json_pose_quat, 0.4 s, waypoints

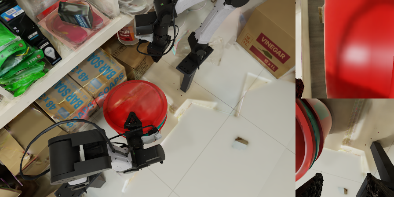R 107 -203 422, -5 9 -100, 25 -96 -9, 51. L 1 80 369, 73 -63 -26, -20 16 -97, 86. Camera -217 237 1163, 27 -31 -91, -75 -66 0
{"right": {"position": [0.107, -0.203, 0.422], "rotation": [0.045, -0.991, -0.127, 0.017], "gripper": 0.051}, "left": {"position": [0.001, 0.080, 0.369], "rotation": [0.250, -0.332, 0.720, -0.555], "gripper": 0.086}}

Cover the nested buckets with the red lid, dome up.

{"right": {"gripper": 0.052}, "left": {"position": [-0.008, 0.084, 0.341], "rotation": [0.209, -0.344, 0.793, -0.458], "gripper": 0.094}}
